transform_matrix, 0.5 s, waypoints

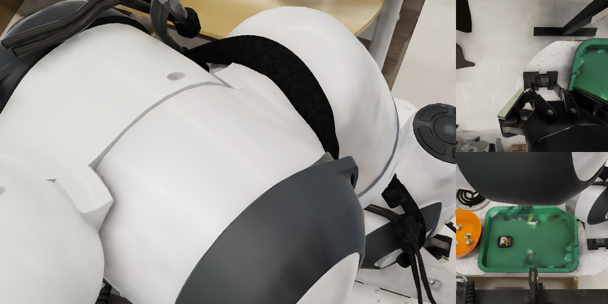R 547 -272 29, 1 0 -100, -7 100 -1, 52. Camera 153 -209 954, 44 18 -88, 38 -93 0
matrix: -0.997 -0.075 0.013 0.547 -0.075 0.997 -0.005 -0.272 -0.013 -0.006 -1.000 0.029; gripper: 0.052

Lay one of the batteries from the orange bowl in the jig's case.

matrix: -0.954 -0.300 0.022 0.527 -0.300 0.954 0.009 -0.082 -0.023 0.002 -1.000 0.078; gripper: 0.064
